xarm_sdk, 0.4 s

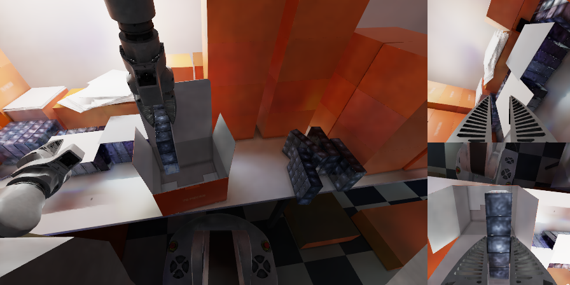R 295 178 373, 21 7 -98, -27 96 1, 46. L 270 503 284, 85 41 -34, -14 -44 -88, 36. Base. Head 0 44. Camera -116 25 682, 71 0 -70, 0 -100 -1
right.set_servo_cartesian([294.7, 177.9, 372.9, 179.2, 12.7, -164.5])
right.set_gripper_position(325)
left.set_servo_cartesian([270.1, 503.3, 283.9, -111.0, -18.6, -57.3])
left.set_gripper_position(253)
base.move(0.0, 0.0, 0.0)
head.move(0.0, 44.2)

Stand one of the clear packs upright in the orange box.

right.set_servo_cartesian([295.5, 177.9, 315.4, 179.3, 12.8, -164.5])
right.set_gripper_position(246)
left.set_servo_cartesian([270.2, 503.3, 283.9, -111.1, -18.7, -57.2])
left.set_gripper_position(258)
